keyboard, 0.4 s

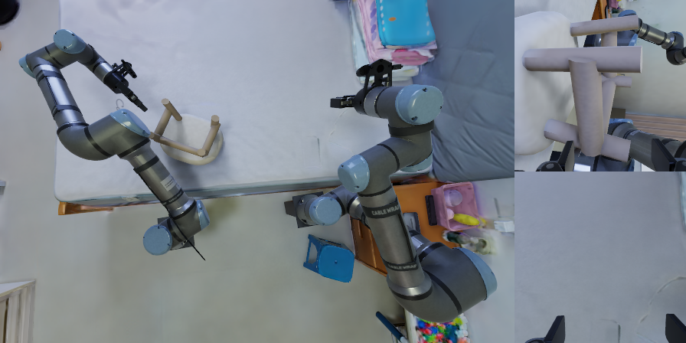R 327 657 337, -6 88 47, 99 -1 14, 88. L -456 889 402, 73 18 -66, 16 -98 -9, 71. Camera 1598, 4 99 14, 100 -4 0

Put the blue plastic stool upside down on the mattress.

L> f1 s1 x1
